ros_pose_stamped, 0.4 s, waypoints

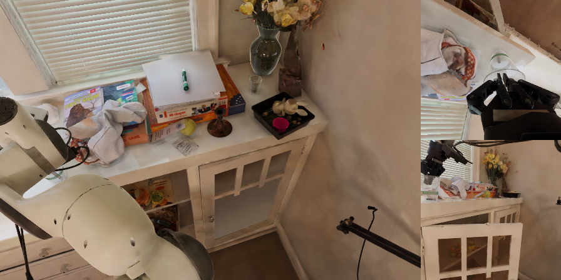R 858 169 90, 43 8 -90, -19 98 0, 13. Camera 168 -11 754, 55 -34 -76, -53 -85 -1
pose: {position: {x: 0.8578, y: 0.1688, z: 0.0895}, orientation: {x: -0.095, y: 0.970, z: 0.020, w: 0.222}}
gripper: {position: 0.0132}

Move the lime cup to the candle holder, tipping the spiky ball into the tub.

pose: {position: {x: 0.8443, y: 0.1657, z: 0.1486}, orientation: {x: -0.094, y: 0.960, z: 0.025, w: 0.263}}
gripper: {position: 0.0137}
